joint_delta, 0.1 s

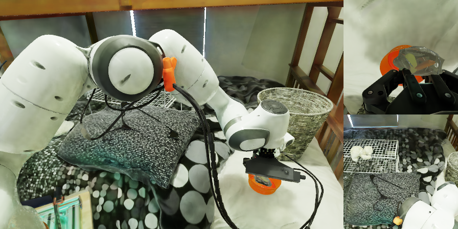R joints 11 45 -12 -94 27 148 -65, 728 7 40, 19 10 -98, -70 71 -7, 26. Camera 230 -347 621, 33 81 -49, 92 -40 -4

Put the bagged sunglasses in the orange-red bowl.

R486507514509517501478474
